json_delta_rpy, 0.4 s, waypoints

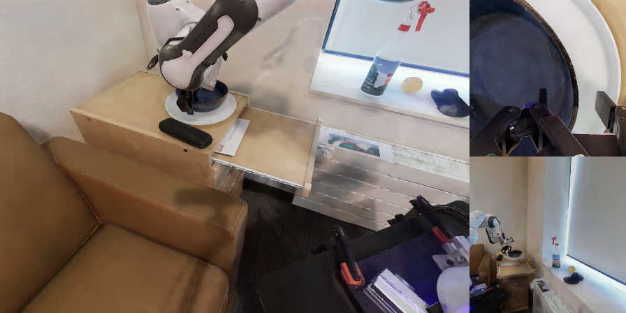R 733 308 51, 26 -16 -95, -82 48 -31, 51. Camera 62 418 470, 66 -27 -70, -33 -94 6

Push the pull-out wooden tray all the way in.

{"arm": {"position": {"x": -23.7, "y": 0.6, "z": 49.3}, "rotation": {"roll": 1.3, "pitch": 0.9, "yaw": -1.3}, "grip": 0.60}}
